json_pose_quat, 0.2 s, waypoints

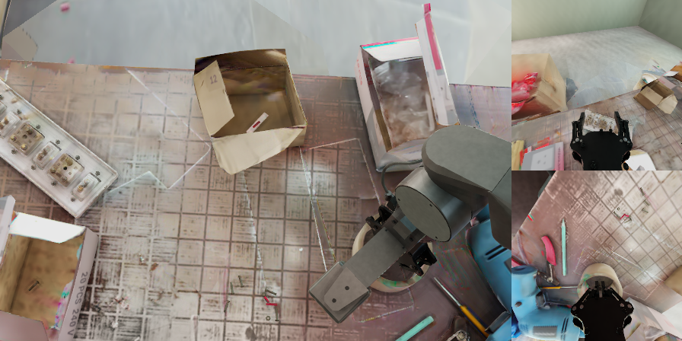R 356 -170 35, -4 3 -100, 71 71 0, 5. L 471 333 212, 80 -23 -56, -26 -96 2, 70. Camera 149 -22 949, 31 3 -95, 9 -100 0
{"right": {"position": [0.356, -0.170, 0.035], "rotation": [0.023, -0.383, -0.923, -0.008], "gripper": 0.005}, "left": {"position": [0.471, 0.333, 0.212], "rotation": [0.073, 0.875, -0.112, 0.465], "gripper": 0.070}}

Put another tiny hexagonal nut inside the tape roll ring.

{"right": {"position": [0.356, -0.171, 0.035], "gripper": 0.017}}
